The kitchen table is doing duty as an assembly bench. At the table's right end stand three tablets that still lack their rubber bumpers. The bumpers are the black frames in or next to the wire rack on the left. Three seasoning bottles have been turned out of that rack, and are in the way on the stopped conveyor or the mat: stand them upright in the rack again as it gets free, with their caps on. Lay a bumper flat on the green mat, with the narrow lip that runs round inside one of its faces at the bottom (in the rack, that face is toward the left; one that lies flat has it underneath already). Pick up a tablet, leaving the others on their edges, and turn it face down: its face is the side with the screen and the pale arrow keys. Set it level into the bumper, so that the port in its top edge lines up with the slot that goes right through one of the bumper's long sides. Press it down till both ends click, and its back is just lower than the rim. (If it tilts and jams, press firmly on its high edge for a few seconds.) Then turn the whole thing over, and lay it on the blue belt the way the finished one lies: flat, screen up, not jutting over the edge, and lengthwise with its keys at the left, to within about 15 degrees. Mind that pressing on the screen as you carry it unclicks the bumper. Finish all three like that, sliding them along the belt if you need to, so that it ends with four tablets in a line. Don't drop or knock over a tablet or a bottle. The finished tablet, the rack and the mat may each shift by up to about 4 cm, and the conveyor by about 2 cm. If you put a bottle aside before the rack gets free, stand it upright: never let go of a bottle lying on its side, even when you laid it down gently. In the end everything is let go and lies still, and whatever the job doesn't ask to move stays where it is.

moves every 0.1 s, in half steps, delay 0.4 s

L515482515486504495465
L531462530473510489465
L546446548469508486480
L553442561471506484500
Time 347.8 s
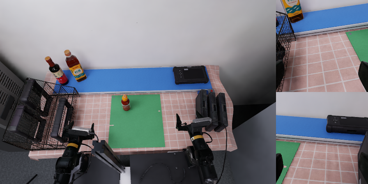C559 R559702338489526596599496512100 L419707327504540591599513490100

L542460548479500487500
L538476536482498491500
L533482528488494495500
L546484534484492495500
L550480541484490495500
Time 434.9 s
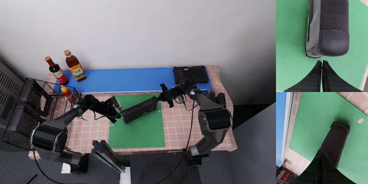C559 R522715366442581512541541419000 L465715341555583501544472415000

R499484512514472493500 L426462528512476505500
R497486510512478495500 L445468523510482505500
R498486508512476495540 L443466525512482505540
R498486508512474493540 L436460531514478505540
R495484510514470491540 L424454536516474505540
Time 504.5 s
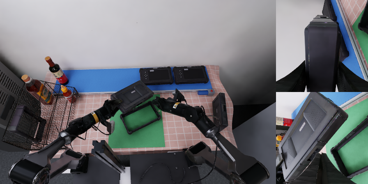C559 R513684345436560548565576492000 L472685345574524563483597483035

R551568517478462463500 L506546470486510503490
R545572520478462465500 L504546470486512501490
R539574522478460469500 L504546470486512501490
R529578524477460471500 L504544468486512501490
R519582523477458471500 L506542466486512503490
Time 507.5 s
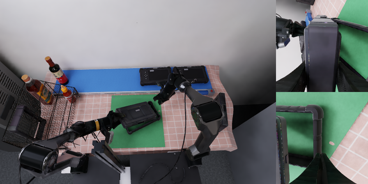C559 R526720361476596488585527545000 L475704333583538542474591468035

hold
L500512500
L498526502
L498534502500498502490
L498538502
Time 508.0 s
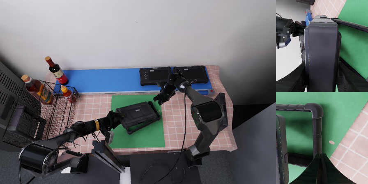C559 R527720361476596488585527544000 L475704333583538542474591468035

L498524506
L498510508
L498500506
L498496508
L500500504512506503490
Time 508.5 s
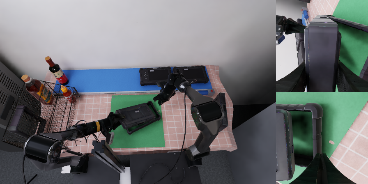C559 R527720361476596488585527544000 L474710334582539543474591467035

L502506502520510509490
L504510500527512513490
L502512500527512513490
L502516500518508507490
L500522498510504505490
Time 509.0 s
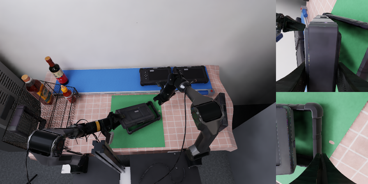C559 R527720361476596488585527544000 L473711335582539543473591469035

L500526496
L500528496
L498534494498502502490
L496536492496502504490
L497526490496502504540
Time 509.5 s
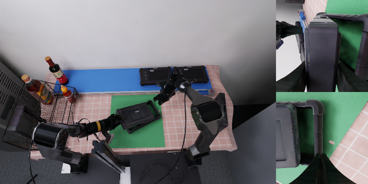C559 R527720361476596488585527544000 L474715335582538543466593483035

L499516490498502504540
L497516490496502506540
L495526486493502510539
L493530484491502512523
L495528484491504510509
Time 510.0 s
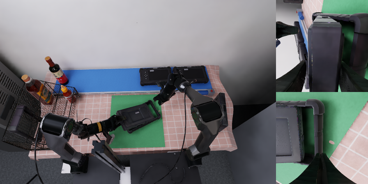C559 R527720361476596488585527544000 L474718336582536544468593485051

L495526486491504510500
L495522486494502508500
L497516488496502506500
L497514490496502506500
L496510494
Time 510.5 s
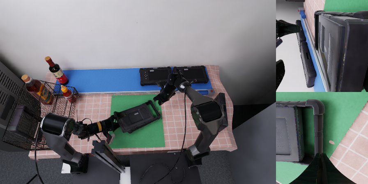C559 R527720361476596488585527544000 L474718337582536545468593485099

L473500485494496504500
L447490473492490502500
L449488475492490500500
L467490484486482499500
L480492497480474499500
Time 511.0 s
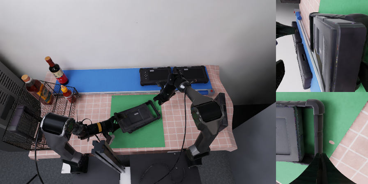C559 R527720361476596488585527544000 L473720335581539543465592483099

L482496505474462499460
L480502507472458499460
L480506509470456498460
L482510509468456496460
L486512505468458496460
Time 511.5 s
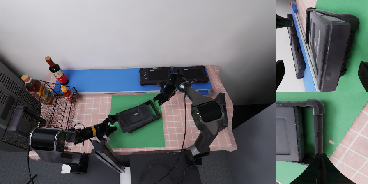C559 R527720361476596488585527544000 L465718331576544548466590472092

L488510505468458494465
L490506505468458494480
L494500508468458492500
L500496508466460490500
L502494506467462488500
